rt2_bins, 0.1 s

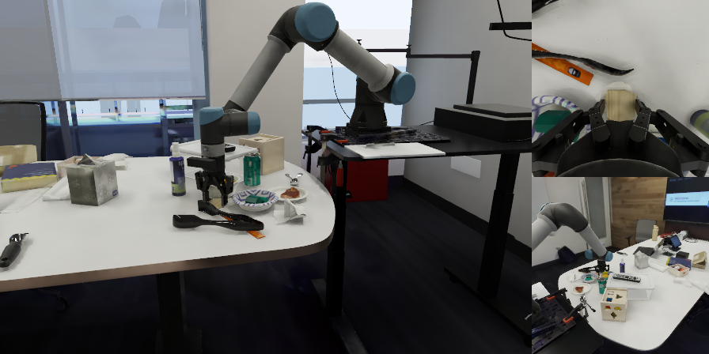R 654 286 22, 0 0 -100, 80 -60 0, 59. Camera 712 1554 478, -17 -94 -29, -98 18 -1

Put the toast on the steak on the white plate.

0 129 131 136 128 128 128 195
